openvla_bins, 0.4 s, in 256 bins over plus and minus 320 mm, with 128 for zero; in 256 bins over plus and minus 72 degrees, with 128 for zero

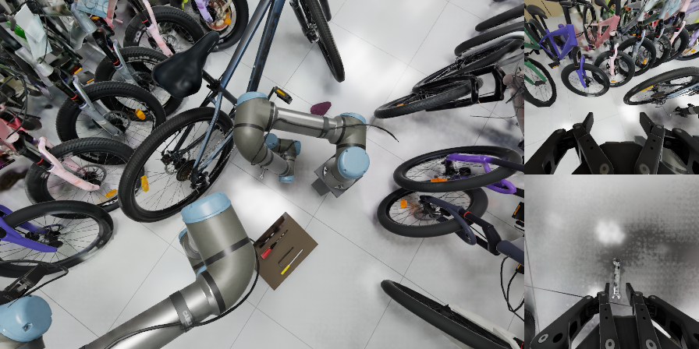R 16 -46 1577, -6 38 92, 95 31 -7, 34. L -593 259 671, -29 -18 94, 78 -61 13, 88. Camera 1579, 0 -20 -98

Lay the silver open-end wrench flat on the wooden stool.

127 130 133 128 128 128 99 128 128 128 128 128 128 255
